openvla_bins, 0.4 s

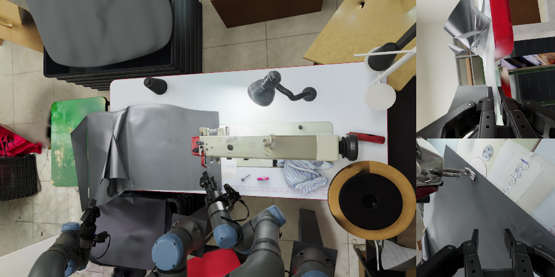R 2 159 1226, -19 -58 80, 60 58 56, 40. L -545 305 1413, 24 -97 2, 19 6 98, 9. Camera 1218, -29 -2 -96

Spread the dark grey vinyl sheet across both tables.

128 128 128 128 128 128 116 139 144 124 124 128 122 0
